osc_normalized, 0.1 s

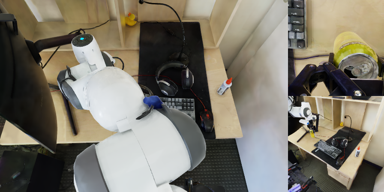R 595 288 140, 0 0 -100, -1 100 0, 66. Camera 167 87 936, 45 0 -89, 0 -100 0

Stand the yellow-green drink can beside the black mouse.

[-0.008, -0.088, 0.019, 0.000, 0.000, 0.000, -0.48]
